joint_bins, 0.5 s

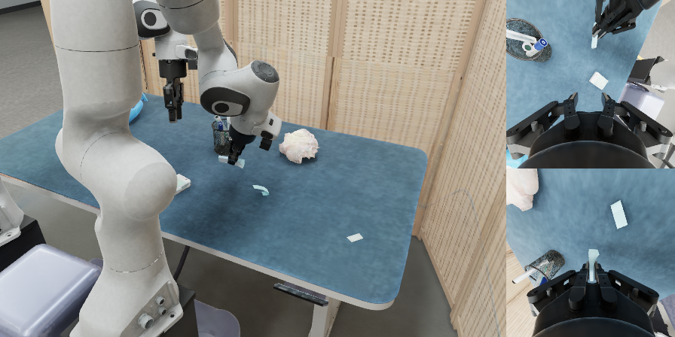R joints -15 5 18 -149 59 155 -24, 453 -203 89, 18 39 -90, -93 -22 -29, 10. L joints -18 8 -9 -123 -14 121 1, 437 -27 190, -25 -12 -96, -88 -39 28, 50. Camera -378 -704 691, 74 39 -55, 46 -89 0

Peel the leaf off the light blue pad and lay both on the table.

147 140 131 134 89 137 208 0 134 99 135 99 142 139 141 149
